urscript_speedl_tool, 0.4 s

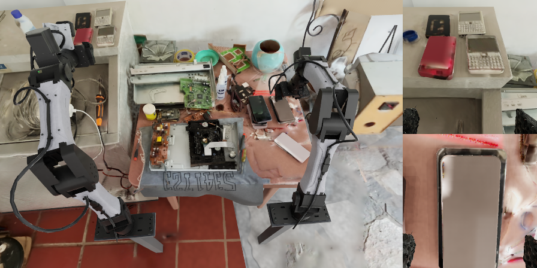R 347 806 676, -4 97 23, 99 1 13, 85. L -413 514 655, -6 36 93, 100 -1 7, 75. Camera 895, -2 85 53, 100 2 0

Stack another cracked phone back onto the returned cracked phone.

speedl(in_tool([-0.031, 0.003, 0.085, 0.00, -0.03, -0.01]), a=5) # right
rq_move(23) # right
speedl(in_tool([-0.001, 0.000, 0.000, 0.00, 0.00, 0.00]), a=5) # left
rq_move(49) # left
